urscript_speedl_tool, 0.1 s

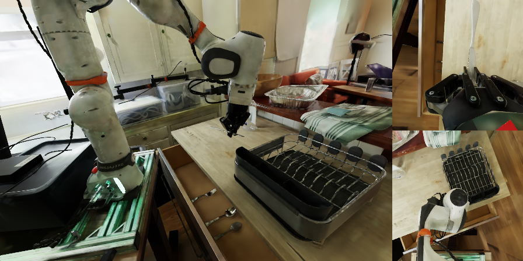R 112 305 572, -14 97 20, 87 2 49, 19. Camera 497, -5 44 90, 99 11 0

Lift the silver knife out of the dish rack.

speedl(in_tool([0.038, 0.003, 0.136, 0.01, 0.07, -0.02]), a=5)
rq_move(254)
